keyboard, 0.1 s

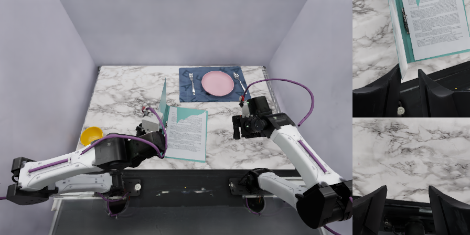R 305 723 320, -5 92 40, 99 0 13, 65. L -85 621 251, 23 65 72, 95 0 -31, 24. Camera 852, 0 87 49, 100 0 0

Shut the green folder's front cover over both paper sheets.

L> d5 f1 i1 e1 j2 x1
